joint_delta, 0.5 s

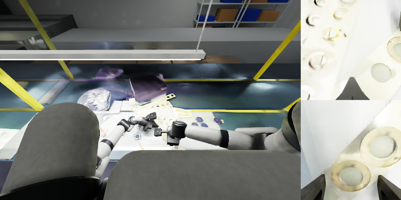R joints -20 34 -70 -110 -28 70 -48, 347 -69 22, 0 0 -100, 99 -11 0, 53. L joints 0 23 -22 -80 -12 -13 -65, 448 16 25, -1 -85 -53, -100 2 -1, 0. Torso joints 706. Base. Camera 63 59 684, 70 1 -72, 0 -100 -1

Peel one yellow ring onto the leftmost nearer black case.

R507494505514498491503501 L500491504521492483500500 B500500500
